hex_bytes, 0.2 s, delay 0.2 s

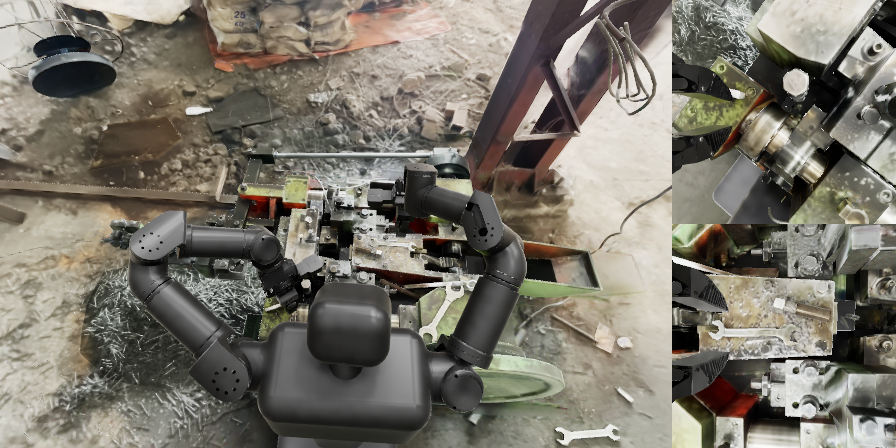R 230 1087 692, 0 100 0, 6 0 100, 45. L -136 1141 440, 1 100 0, 53 0 -85, 27. Camera 1173, 1 84 55, 100 -1 0

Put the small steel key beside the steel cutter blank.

8008008008008008008208CB9268027F07F9678B59
